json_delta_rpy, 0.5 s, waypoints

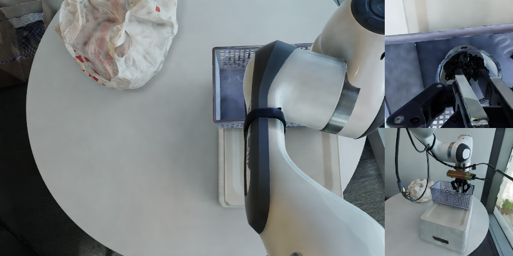R 652 -206 231, 1 0 -100, 13 99 0, 26. Camera 447 -10 933, 19 6 -98, -2 -100 -7

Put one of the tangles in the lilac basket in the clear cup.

{"arm": {"position": {"x": 29.7, "y": 83.3, "z": 25.6}, "rotation": {"roll": -0.1, "pitch": 0.6, "yaw": 0.1}, "grip": 0.45}}
